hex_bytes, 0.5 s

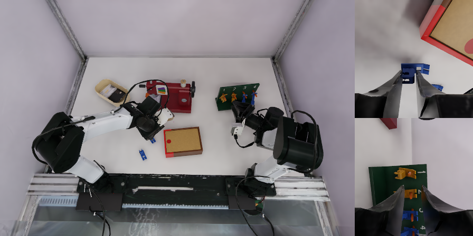R 247 757 474, -77 14 62, 1 -97 24, 24. L -134 826 367, 26 95 19, 55 2 -84, 19. Camera 874, -1 88 48, 100 1 0

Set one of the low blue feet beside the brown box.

800800800800800800B7B7C17E78A77FF80981AFFF
